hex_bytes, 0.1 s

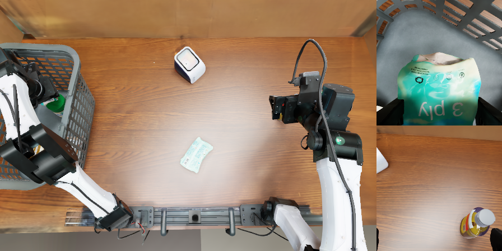R 296 626 303, -8 65 75, 100 1 10, 95. L -487 746 366, -14 96 24, 88 1 47, 53. Camera 896, 0 95 33, 100 0 0

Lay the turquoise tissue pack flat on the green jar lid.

8008008008008008000437F67FF80B8008008007D9
